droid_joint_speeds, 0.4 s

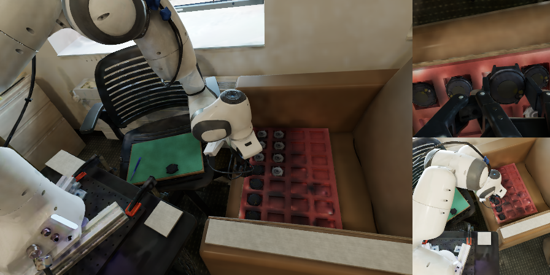R joints -20 66 -5 -106 30 171 28, 482 -266 -197, 2 -2 -100, 99 17 1, 46. Camera 21 -546 545, 52 48 -71, 52 -83 -19

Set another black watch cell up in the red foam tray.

[-0.16, 0.14, -0.05, 0.35, -0.15, -0.22, -0.16, 0.93]
